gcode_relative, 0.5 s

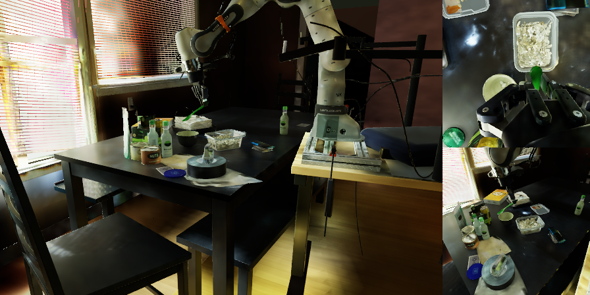R 572 24 224, -21 -20 -96, -73 68 2, 20. Camera 9 1421 427, 31 -91 -27, -95 -32 0

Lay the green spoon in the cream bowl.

G91 G1 X1.6 Y0.0 Z-6.7 A-0.1 B0.3 C0.0 S0.5
